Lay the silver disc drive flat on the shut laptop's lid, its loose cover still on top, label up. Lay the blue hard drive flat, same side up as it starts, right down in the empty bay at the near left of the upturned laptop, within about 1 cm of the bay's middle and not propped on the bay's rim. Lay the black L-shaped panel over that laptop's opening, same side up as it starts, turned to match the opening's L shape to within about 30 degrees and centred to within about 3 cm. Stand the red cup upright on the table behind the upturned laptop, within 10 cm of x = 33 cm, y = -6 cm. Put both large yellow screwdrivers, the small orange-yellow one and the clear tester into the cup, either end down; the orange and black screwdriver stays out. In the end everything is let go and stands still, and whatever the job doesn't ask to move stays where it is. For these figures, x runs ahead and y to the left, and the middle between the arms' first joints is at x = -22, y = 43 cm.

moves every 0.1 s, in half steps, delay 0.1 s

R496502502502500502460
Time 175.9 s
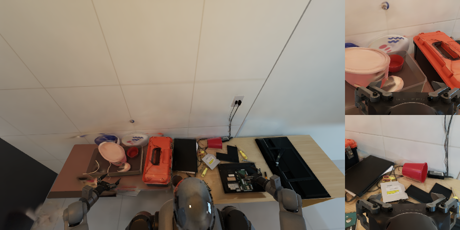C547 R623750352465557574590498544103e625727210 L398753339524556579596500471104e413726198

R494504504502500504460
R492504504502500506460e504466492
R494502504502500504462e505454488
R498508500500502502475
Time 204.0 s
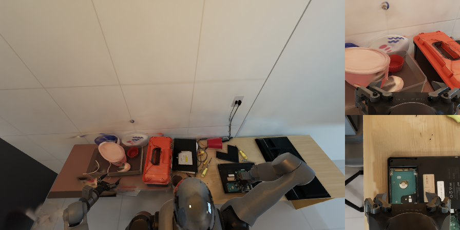C547 R626806342486599502497498600084e624649311 L398753339524556579596500471104e413726198

R601488591495514474500e459512566
R600484619495516474500e450522583
R577484644497516476500e441534591
R544490664501514480500e435546595
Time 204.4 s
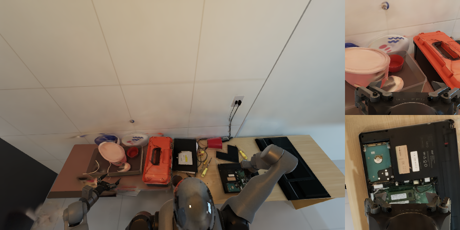C547 R643804363502600497510502599084e615653325 L398753339524556579596500471104e413726198

R499498674503510488500e433556594
R458510666504508496500e434564585
R427520650504506502500e440568573
R414526623502504506500e449564557
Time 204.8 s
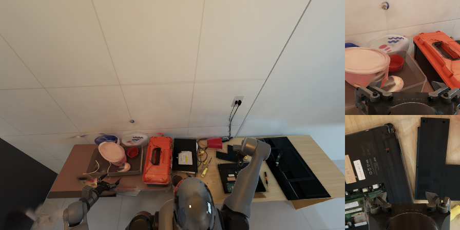C547 R635805395505600499518500598084e602663341 L398753339524556579596500471104e413726198

R421524592502502508500e460552542
R449516557e475534523
R483506523e490514508
R498500506
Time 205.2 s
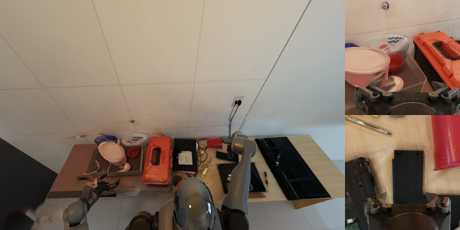C547 R624809408501600500519500598084e596671348 L398753339524556579596500471104e413726198

hold
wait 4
R500522502500502502500e504518506
R500560502500506502500e509548514
R502570500e509556516
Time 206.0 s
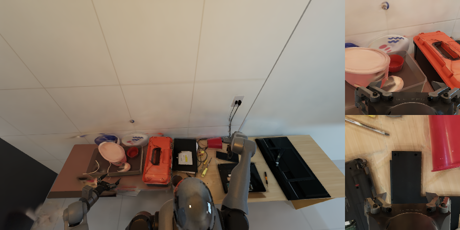C547 R624813408501600500521500598084e596674349 L398753339524556579596500471104e413726198

R500540498e504532508
R500506504
R498498506
hold
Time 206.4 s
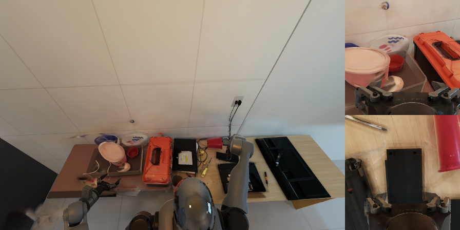C547 R624819408501600499522501598084e597679350 L398753339524556579596500471104e413726198

hold
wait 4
R500500500500500500460
R500500500500500500460
R500500500500500500460
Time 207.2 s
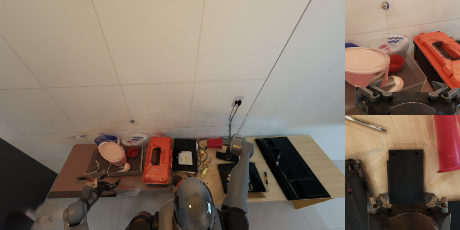C547 R624819408501600500522500598076e597679350 L398753339524556579596500471104e413726198

R500500500500500500460
R500500500500500500460
R492492500
R482486501
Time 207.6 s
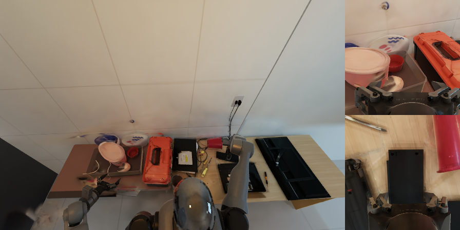C547 R624818408501600500522500598076e597678350 L398753339524556579596500471104e413726198

R474480501
R470482502
R476484501
R486486499500492492490
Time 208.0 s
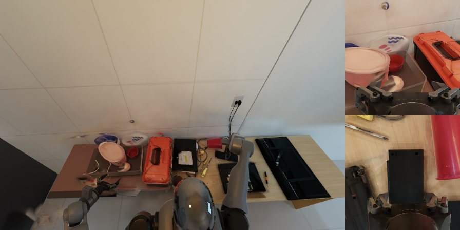C547 R619815409501600500522500598076e594674350 L398753339524556579596500471104e413726198

R496486494501484484490
R497484490501476484490
R501482482499476484490
R503480478498478492490
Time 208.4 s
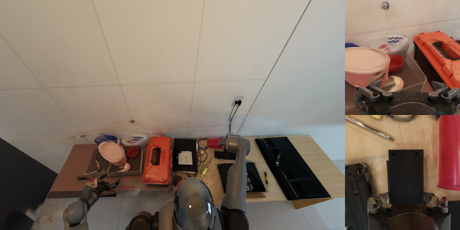C547 R619811408512599502507497600076e589670349 L398753339524556579596500471104e413726198

R499480476498480502490e519468481
R507482478500484504490e533472478
R499484478501492512490
R495482476501496518490
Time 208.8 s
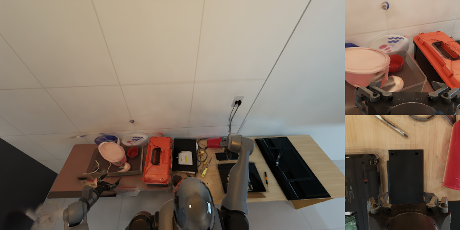C547 R619808404508600503495497600076e592664346 L398753339524556579596500471104e413726198

R503482478503500518490
R503492486502500508490
R502498494
hold
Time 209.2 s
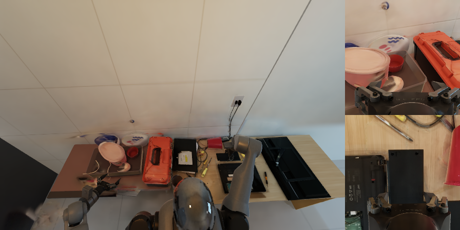C547 R620806401501600505495495600076e596662343 L398753339524556579596500471104e413726198

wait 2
R507502488e498496498
R528506453498496496490e496486494
R551508405498494492490e493472486
R559506361498496492490e491460478
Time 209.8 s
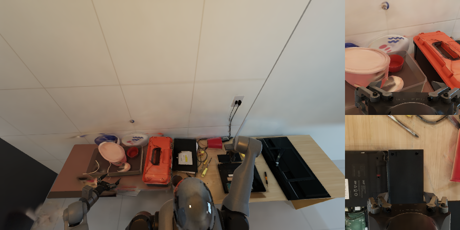C547 R624806396503600506493495600076e596660342 L398753339524556579596500471104e413726198

R553500325496498494490e489454473
R534490304496502500490e486452471
R508482307496506506490e486454469
R487478326498510508490e488460471
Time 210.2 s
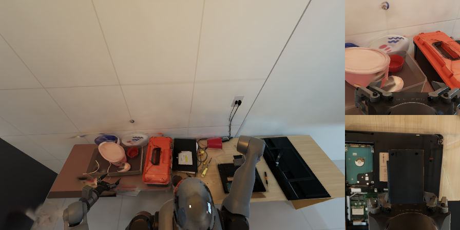C547 R634804358505600506491495599076e593650337 L398753339524556579596500471104e413726198

R475478365501510510490e491468476
R476484413500508508490e495480484
R488494463e498492494
R496498492
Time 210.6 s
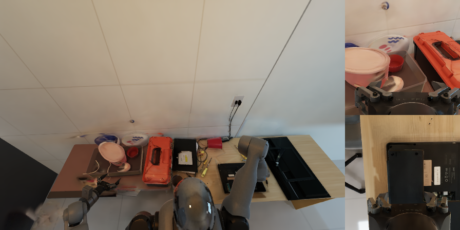C547 R630801340501600506496494600076e592646333 L398753339524556579596500471104e413726198

hold
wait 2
R500524500e518514505
R500566500498498500490e555542513
R498578500e565552513
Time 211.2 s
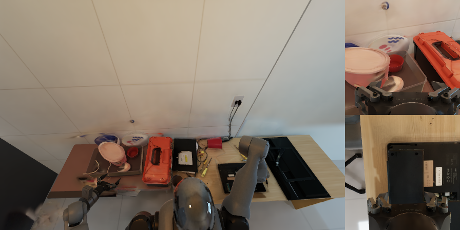C547 R630807340501600506496494600076e595648334 L398753339524556579596500471104e413726198

R498542502e536530506
R500510502
hold
hold
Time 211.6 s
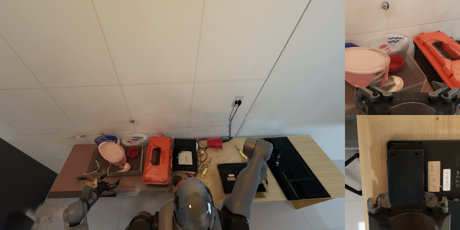C547 R630812340500600505496495600076e601652335 L398753339524556579596500471104e413726198

hold
R502490500500500500515
R500478502500500500515
R500470500500500500513
R498474498
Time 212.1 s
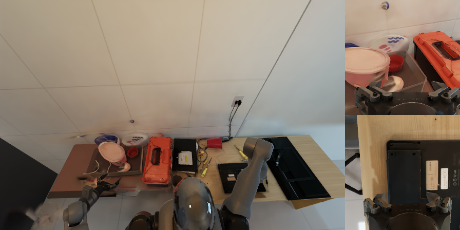C547 R630808341501600506495494600089e601650333 L398753339524556579596500471104e413726198

R498480500508490504500
R496482504516480509500
R498484502519480511500
R498484506519480511500
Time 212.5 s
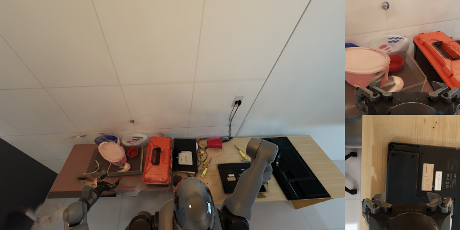C547 R630804342495599515483484597090e604647328 L398753339524556579596500471104e413726198

R497482510519480513500
R499482514521480513500
R501482520523482513500
R501482520523482515500
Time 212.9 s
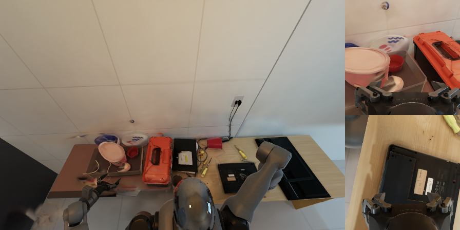C547 R628800344481594527471468590090e613646320 L398753339524556579596500471104e413726198

R503482524523484515500
R503480526523484515500
R503488516514492507500
R508496506
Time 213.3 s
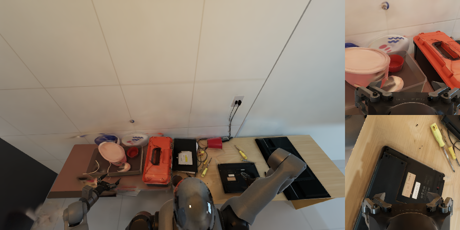C547 R628797347470588538465453581090e622648314 L398753339524556579596500471104e413726198

hold
hold
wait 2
R500498506502500502500e506502496
R507490526510498503500e519504479
